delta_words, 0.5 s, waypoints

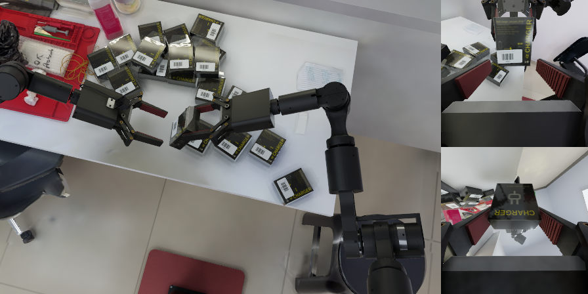R -84 936 319, -93 35 -7, -5 -32 -95, 73. L -147 960 315, 87 46 -20, -5 -33 -94, 83. Camera 1130, 0 96 27, 100 0 0

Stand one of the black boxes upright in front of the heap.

R left 82 down 57 away 8 tipaway 1 cw 2 tipright 22 close 5 L left 52 away 21 tipnear 29 ccw 8 tipleft 13 open 2
